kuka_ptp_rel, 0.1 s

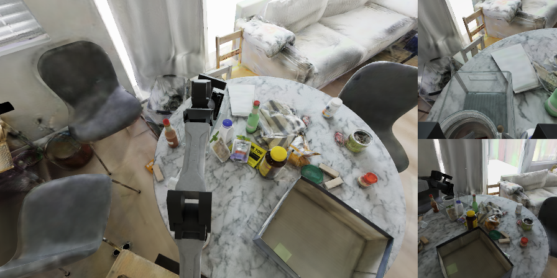R joints 19 141 139 -32 11 14, 619 195 177, 83 9 -55, 5 -99 -10, 37. Camera 151 4 771, 49 20 -85, 38 -93 -1

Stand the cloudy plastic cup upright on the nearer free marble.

PTP_REL {A1 -0.01, A2 -0.06, A3 -0.09, A4 0.02, A5 -0.03, A6 -0.02}
GRIP(36.9)
